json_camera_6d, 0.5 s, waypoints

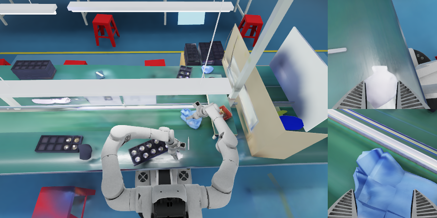R 247 60 1563, -28 18 94, 83 -45 33, 101. L 108 364 1377, 25 60 76, -22 80 -56, 55. Camera 1385, 2 -57 -82
{"right": {"position": [0.247, 0.060, 1.563], "rotation": [-0.482, -0.876, 0.022, 0.830, -0.449, 0.331], "gripper": 0.101}, "left": {"position": [0.108, 0.364, 1.377], "rotation": [0.941, 0.029, -0.337, -0.224, 0.801, -0.556], "gripper": 0.055}}

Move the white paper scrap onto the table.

{"right": {"position": [0.246, 0.053, 1.552], "rotation": [-0.483, -0.875, 0.022, 0.830, -0.449, 0.332], "gripper": 0.110}, "left": {"position": [0.108, 0.379, 1.395], "rotation": [0.940, 0.033, -0.338, -0.228, 0.799, -0.556], "gripper": 0.022}}
